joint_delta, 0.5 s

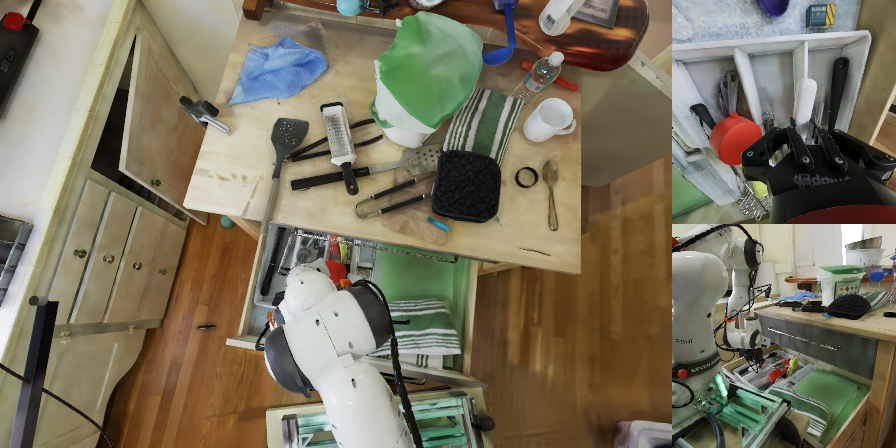R joints 18 61 4 -123 0 198 42, 474 214 -335, 20 15 -97, 37 91 21, 27. Camera 342 88 914, 23 -2 -97, -9 -100 0

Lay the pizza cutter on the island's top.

R496485503485500495506473
